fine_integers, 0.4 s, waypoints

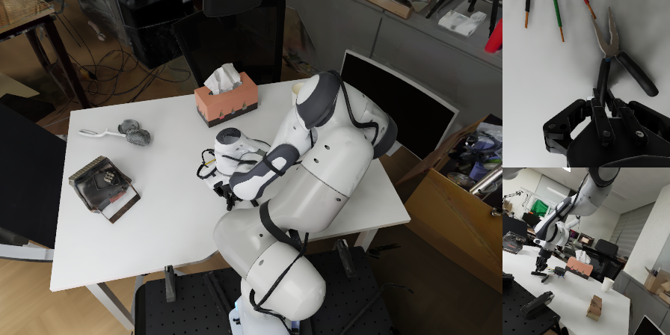R 421 71 20, 1 2 -100, -33 -94 -3, 19. Camera -303 51 1146, 61 -4 -79, -7 -100 0
42148,7103,1970,-30738,5191,-107,1927

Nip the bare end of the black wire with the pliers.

42621,8278,3595,-30601,7089,38,35
